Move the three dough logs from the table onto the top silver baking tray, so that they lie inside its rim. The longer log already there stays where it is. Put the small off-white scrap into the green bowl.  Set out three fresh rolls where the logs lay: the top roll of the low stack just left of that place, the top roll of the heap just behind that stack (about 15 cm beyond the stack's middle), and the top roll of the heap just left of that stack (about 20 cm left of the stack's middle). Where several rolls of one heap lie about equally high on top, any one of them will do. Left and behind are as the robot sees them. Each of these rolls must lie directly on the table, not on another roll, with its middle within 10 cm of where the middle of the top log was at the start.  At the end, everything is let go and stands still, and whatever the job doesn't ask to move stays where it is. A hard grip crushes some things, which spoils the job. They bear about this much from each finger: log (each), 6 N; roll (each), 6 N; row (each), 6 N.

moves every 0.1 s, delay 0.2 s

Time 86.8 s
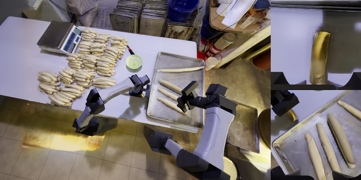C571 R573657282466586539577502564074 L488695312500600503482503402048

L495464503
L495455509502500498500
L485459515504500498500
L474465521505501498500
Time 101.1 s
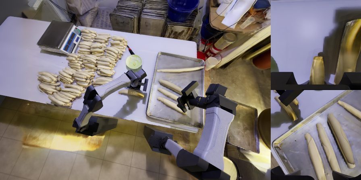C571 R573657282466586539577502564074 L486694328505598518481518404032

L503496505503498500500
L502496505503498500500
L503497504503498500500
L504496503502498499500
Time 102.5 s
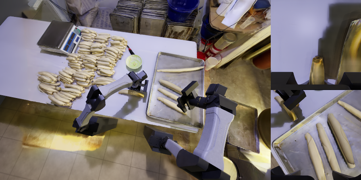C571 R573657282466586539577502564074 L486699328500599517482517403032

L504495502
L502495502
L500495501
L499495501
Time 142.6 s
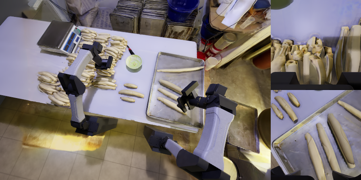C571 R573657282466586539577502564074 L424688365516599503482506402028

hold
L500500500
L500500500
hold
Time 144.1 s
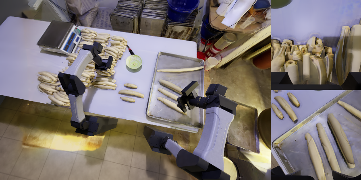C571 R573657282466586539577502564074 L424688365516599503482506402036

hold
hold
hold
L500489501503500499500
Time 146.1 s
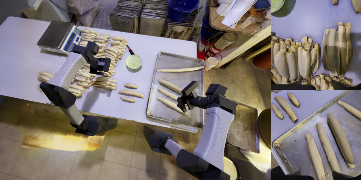C571 R573657282466586539577502564074 L424669351511598514481516403074

L497485489504498503500
L497485488504498502500
L497485489504498502500
L497487490504498502500
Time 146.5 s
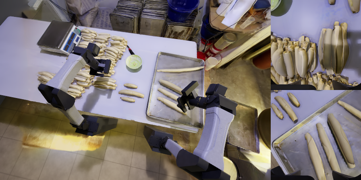C571 R573657282466586539577502564074 L424668348508599514482515403074

L498488493504498501500
L498489495504498501500
L497489497504498501500
L497489497504498501500
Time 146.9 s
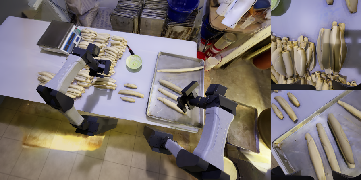C571 R573657282466586539577502564074 L424667347507599514482516403074

L498489497504498500500
L499490498504499500500
L500493499
L500498501
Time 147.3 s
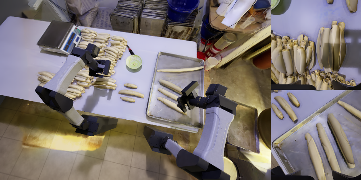C571 R573657282466586539577502564074 L423665346507598516483517403074

L500502501
L500503501
L500502500
hold
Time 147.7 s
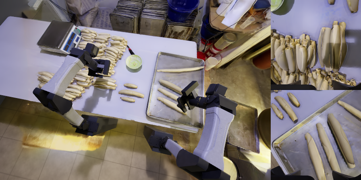C571 R573657282466586539577502564074 L423664346507598519483520403074

hold
hold
hold
hold
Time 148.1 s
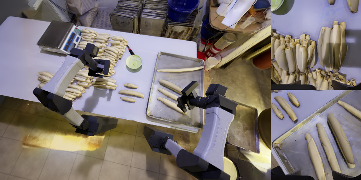C571 R573657282466586539577502564074 L423664346507598519483520403074

hold
hold
hold
hold
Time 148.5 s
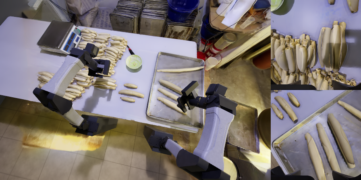C571 R573657282466586539577502564074 L423664346507598519483520403074

hold
hold
hold
hold
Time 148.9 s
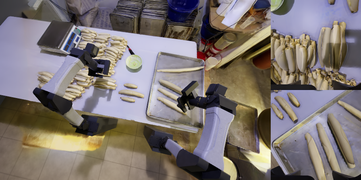C571 R573657282466586539577502564074 L423664346507598519483520403074

done
